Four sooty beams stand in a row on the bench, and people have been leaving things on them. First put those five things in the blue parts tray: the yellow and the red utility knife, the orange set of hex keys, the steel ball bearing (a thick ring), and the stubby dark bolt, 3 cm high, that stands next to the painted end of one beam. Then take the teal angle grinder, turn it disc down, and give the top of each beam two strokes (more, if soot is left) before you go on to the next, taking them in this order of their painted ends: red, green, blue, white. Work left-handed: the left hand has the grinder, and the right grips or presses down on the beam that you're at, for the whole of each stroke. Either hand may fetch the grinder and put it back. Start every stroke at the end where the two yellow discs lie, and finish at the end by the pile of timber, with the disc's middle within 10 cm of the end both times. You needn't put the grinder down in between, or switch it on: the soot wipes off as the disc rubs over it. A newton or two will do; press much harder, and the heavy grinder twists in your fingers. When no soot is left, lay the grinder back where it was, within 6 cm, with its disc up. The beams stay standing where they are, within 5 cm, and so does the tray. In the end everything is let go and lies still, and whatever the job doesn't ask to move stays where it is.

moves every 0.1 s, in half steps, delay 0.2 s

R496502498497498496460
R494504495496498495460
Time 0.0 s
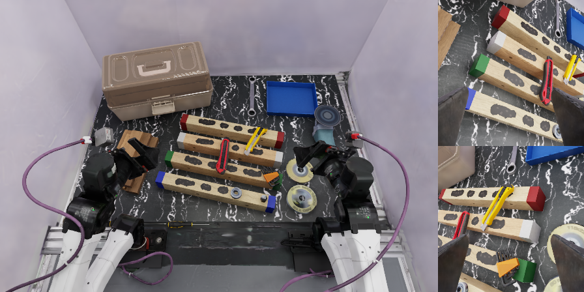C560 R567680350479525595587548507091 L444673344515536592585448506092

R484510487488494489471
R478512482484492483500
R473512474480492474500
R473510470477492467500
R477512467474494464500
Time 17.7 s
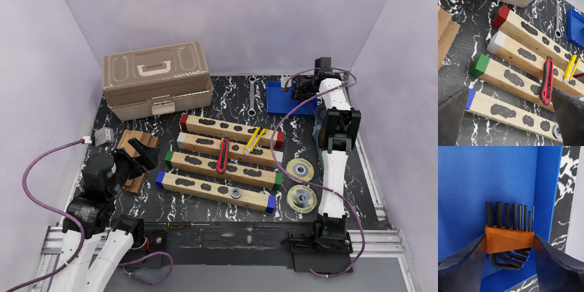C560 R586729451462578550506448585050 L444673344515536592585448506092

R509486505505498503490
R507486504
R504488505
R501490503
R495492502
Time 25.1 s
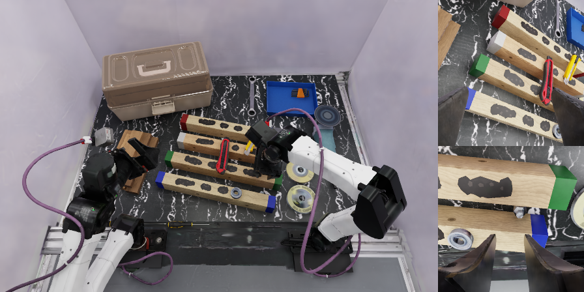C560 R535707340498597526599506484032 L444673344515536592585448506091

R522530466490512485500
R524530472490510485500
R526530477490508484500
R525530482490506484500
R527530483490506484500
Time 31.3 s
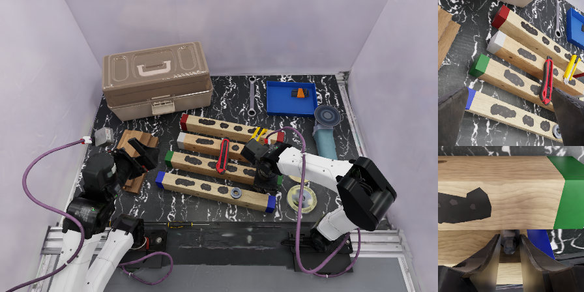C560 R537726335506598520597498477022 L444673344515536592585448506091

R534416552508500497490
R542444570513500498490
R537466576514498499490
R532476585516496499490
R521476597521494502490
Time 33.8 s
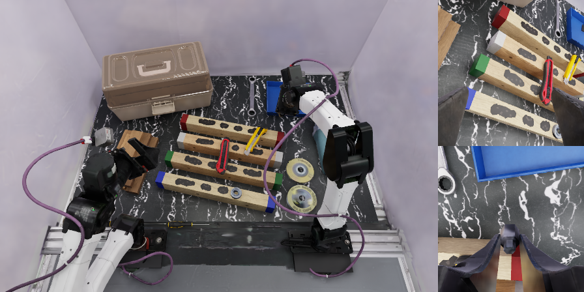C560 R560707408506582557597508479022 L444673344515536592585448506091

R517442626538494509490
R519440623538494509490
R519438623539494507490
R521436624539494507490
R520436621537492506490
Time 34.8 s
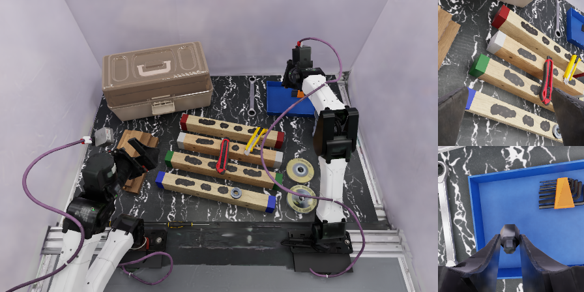C560 R569707446504567574597514482022 L444673344515536592585448506091

R508516558509494505490
R505534539501494503490
R504538518496494503490
R503510515500494504490
R502494517504496505490
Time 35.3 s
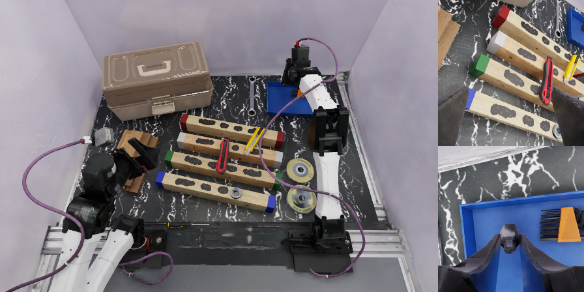C560 R571717456504568574598514483022 L444673344515536592585448506091

R502482522509496505490
R504480522512496504490
R504484522511496506490
R504484522511496506490
R503480524512496504490
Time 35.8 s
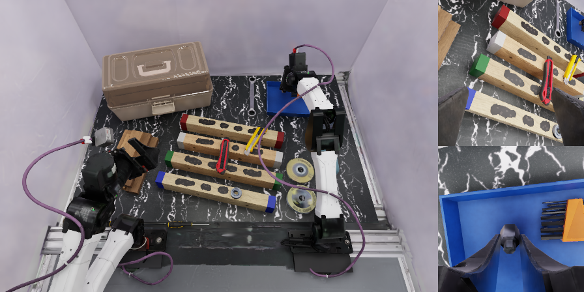C560 R571725454503572569598512482022 L444673344515536592585448506091

R503478524512496504490
R503478524512496504490
R503476524513496505490
R504480522513498505490
R504482522512498504490
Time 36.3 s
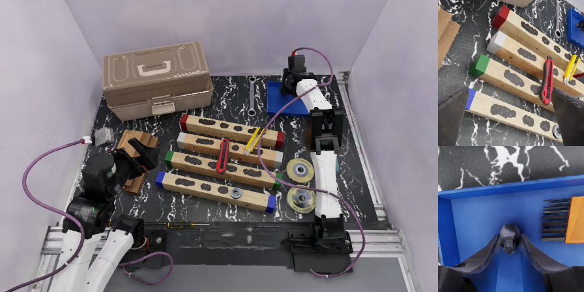C560 R571728454503574567598511482022 L444673344515536592585448506091

R504482522512498504490
R502482522511496506490
R502482522511496506490
R502482522511496506490
R503482520512498504490
R502482517510498503490
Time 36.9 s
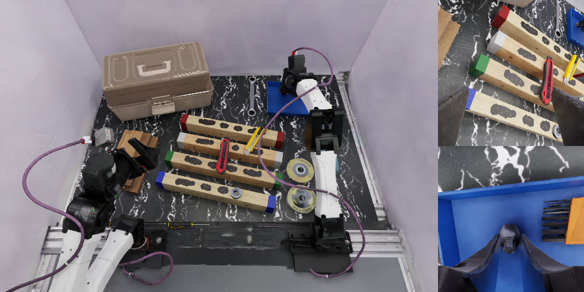C560 R571728454503573568598512483022 L444673344515536592585448506091

R501484512508498502490
R498486508
R497488505
R497490501
R500492500
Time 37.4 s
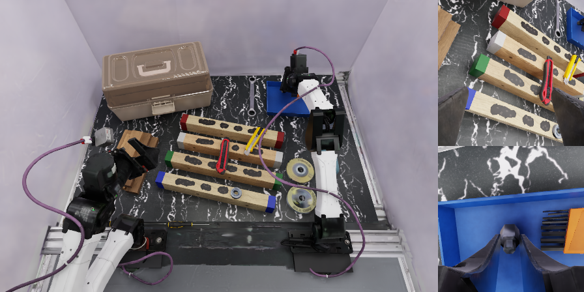C560 R572727456501571571598514484022 L444673344515536592585448506091

R498494499
R498494499
R498494499
R498494499
R501494498
R501494498
R500494500
R501494498
R501494498
R501494498
R500494500500500500514
R498494499500500500511
R498494499500500500510
R500496500
R501496498
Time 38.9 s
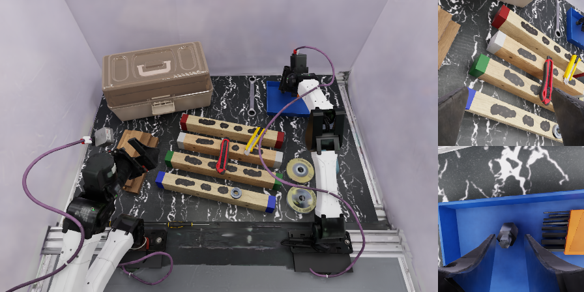C560 R571727457501570571598515485033 L444673344515536592585448506091

R501496498
R498484499
R498472499
R501440498506500501500
R500406500513500500500
R493380487520500501500
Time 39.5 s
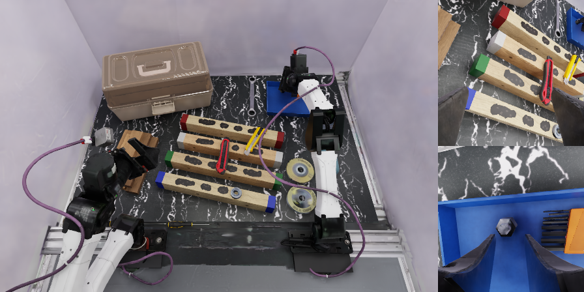C560 R571727456501571571598514484033 L444673344515536592585448506091

R487368473524500501500
R476396451521498500537
R466422444519496499537
R460456452514496499527
R453482448508496497500
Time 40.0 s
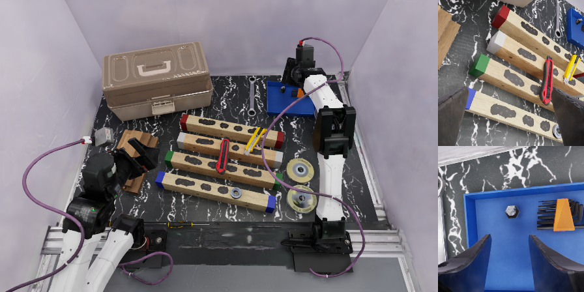C560 R572710451500566575598516486042 L444673344515536592585448506091

R456494443506496497500
R459498431503498495500
R471492451
R470480455506500497500
R469484452508500497500
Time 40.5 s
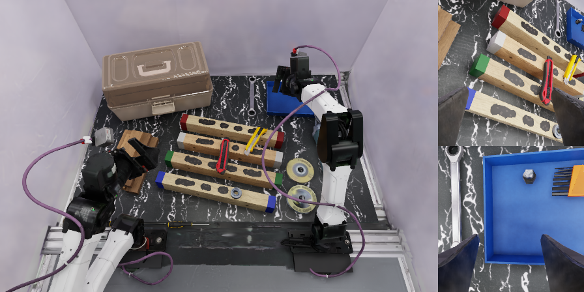C560 R563707436497565576599515491069 L444673344515536592585448506091

R465496429502500496500
R469498447
R468494449504500497500
R469496447
R467506426499502497500
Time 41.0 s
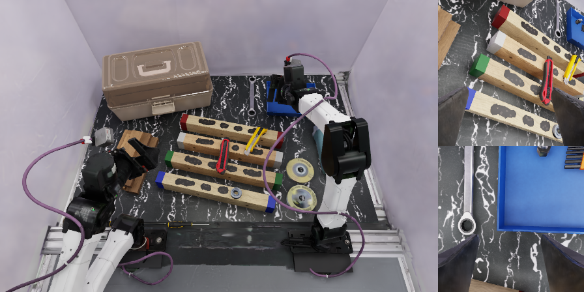C560 R556704424495564576599513496069 L444673344515536592585448506091

R470502446
R469496447501502498500
R472502442
R469514422497504496500
R474510441
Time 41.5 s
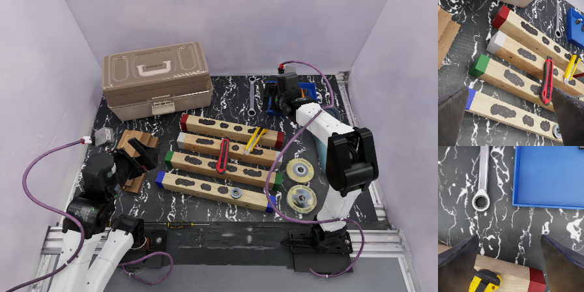C560 R550703412494564577599511499069 L444673344515536592585448506091

R473506443499504497500
R477510440497504496500
R471518422494504495500
R474516437495504497500
R477516436493504496500
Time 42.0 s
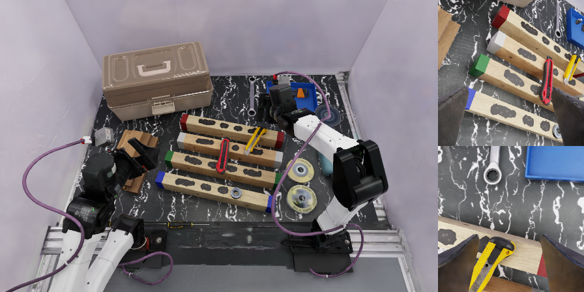C560 R545702401493564577600510501069 L444673344515536592585448506091

R484520433492506494500
R477528415490506493500
R483526430490506493500
R484524431490506493500
R489524431491508491500
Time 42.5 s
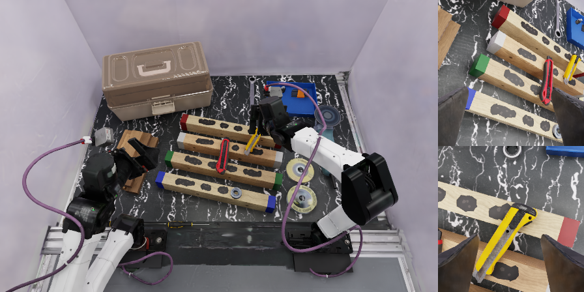C560 R536701386489564576599509506069 L444673344515536592585448506091

R483528416489506490500
R485528429491506491500
R491526432491508491500
R493528431492510489500
R486530416490508488500
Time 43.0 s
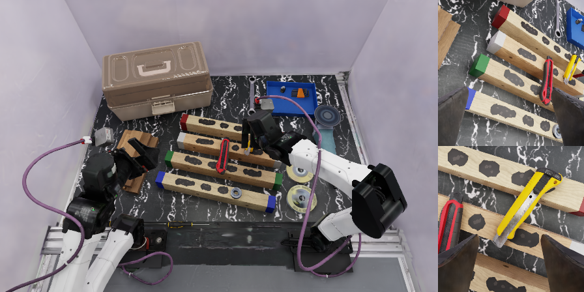C560 R529700374487565575599509510069 L444673344515536592585448506091

R492528433490506488500
R496526435490508488500
R498526431491510486500
R489526417494508486500
R494522434496508486500
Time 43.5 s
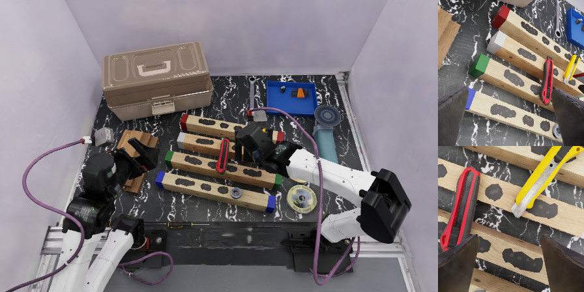C560 R523700361486567573599508512069 L444673344515536592585448506091

R498518440496510486500
R499516441498512487500
R491512432498510487500
R489506444499508488500
R494502461501512489500
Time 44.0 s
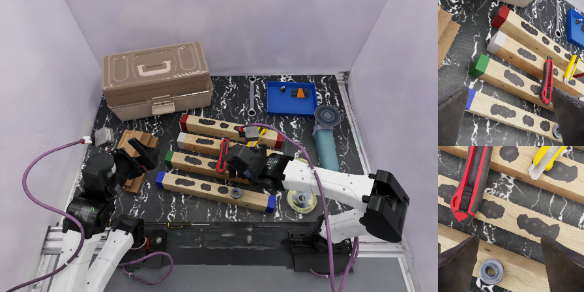C560 R517703346486570570599505515069 L444673344515536592585448506091

R499506472502512488500
R497512471501510485500
R498514474501508485500
R500512482503510486500
R504512488505510487500
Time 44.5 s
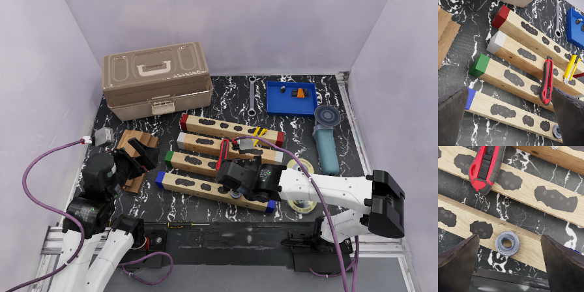C560 R513702336485571568599506516069 L444673344515536592585448506091

R505510491505508487500
R504510493505508487500
R502510492505508487500
R499510493505506487500
R504510497505506487500
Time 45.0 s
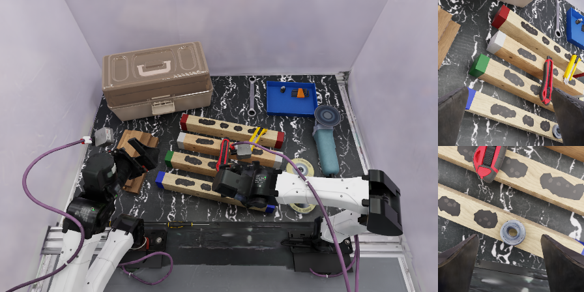C560 R512702332486572568599506515069 L444673344515536592585448506091

R508510502505506487500
R508508506505508487500
R507508508507506488500
R507508508507506488500
R507510508507506488500
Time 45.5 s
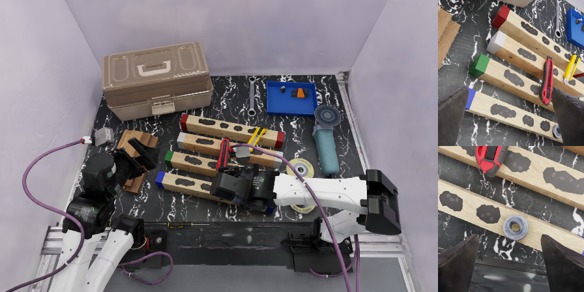C560 R511702330486573567599505515069 L444673344515536592585448506091

R508508506507506488500
R506504505505504491500
R505500503
R504498502
hold
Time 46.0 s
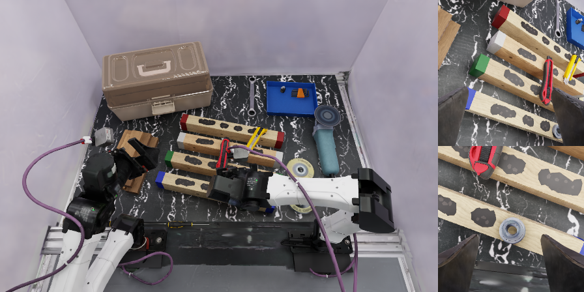C560 R512703331492571569599500512069 L444673344515536592585448506091

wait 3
R491510500500498504500
R484520501500498509500
R484546501500498509500
R488572501499498506500
R499588497
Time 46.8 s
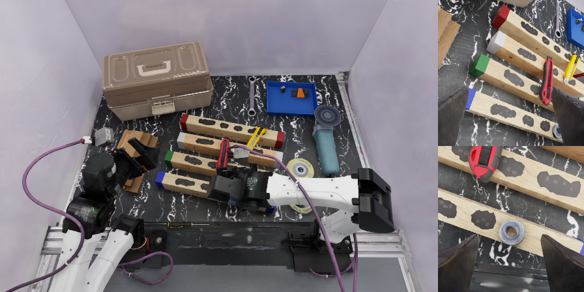C560 R511703332491570570599501512069 L444673344515536592585448506091

R504584497496498498500
R502564496
R504546497498498499500
R504534497
R506526497
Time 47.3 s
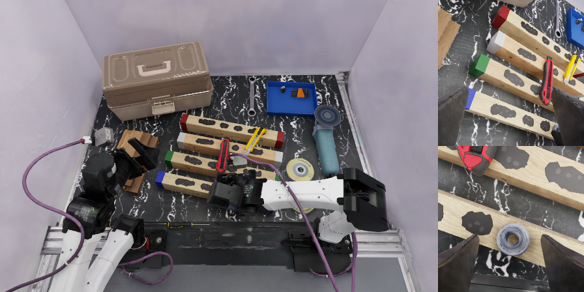C560 R511714331491571570599500512069 L444673344515536592585448506091

R509524496
R512522495
R512522495
R512522495
R509518496
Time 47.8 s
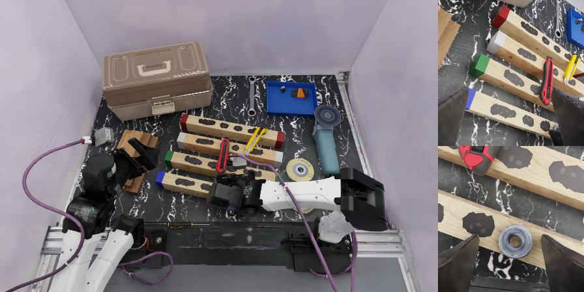C560 R511716332491570570599501512069 L444673344515536592585448506091

R504510497
R498504499497500501460
R498502499498500499460
R499502497496500498460
R499502497496500498463
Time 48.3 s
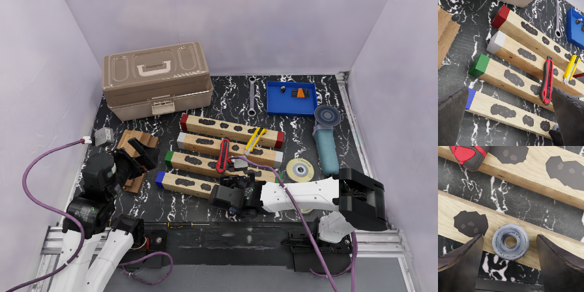C560 R512718331491571570599500512049 L444673344515536592585448506091

R499502497496500498463
R499500497496500498463
R499484497
R499466497
R503432504
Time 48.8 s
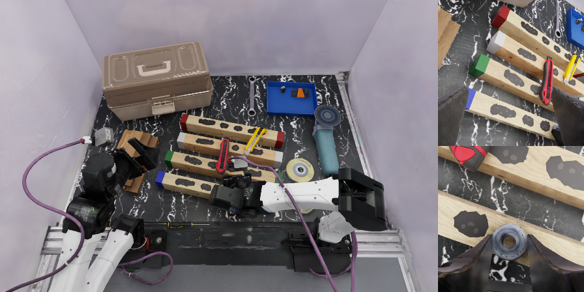C560 R512718331492571570599500512038 L444673344515536592585448506091

R502396513
R512394538504502505490
R526404561506504505490
R535430562505504503490
R536454569505502503490
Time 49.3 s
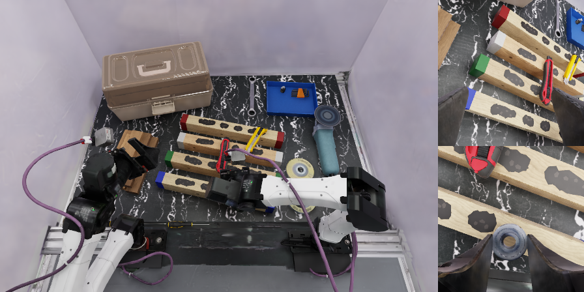C560 R511710332492573568599499513038 L444673344515536592585448506091

R527464573506500505490
R524468583507500508490
R523470594510500512490
R521476593511498510490
R520478592512498511490
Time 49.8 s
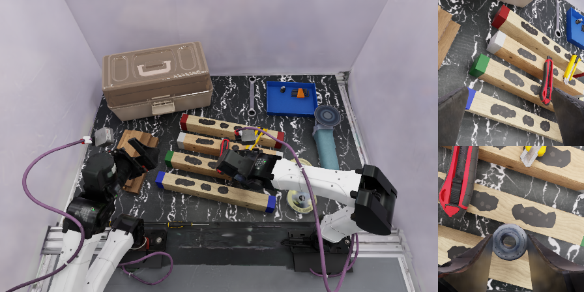C560 R519704347498573569600497506038 L444673344515536592585448506091

R520480592512498511490
R520482594513498509490
R520486594511498508490
R519490596511498506490
R516488599511498508490
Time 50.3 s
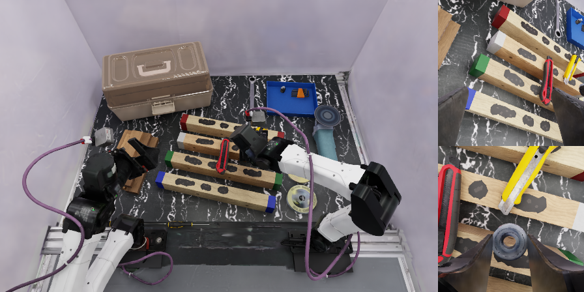C560 R526703364499571571600499503038 L444673344515536592585448506091

R512480601513498509490
R508466608517498511490
R506456614520498513490
R507452616522498514490
R511454617520498513490
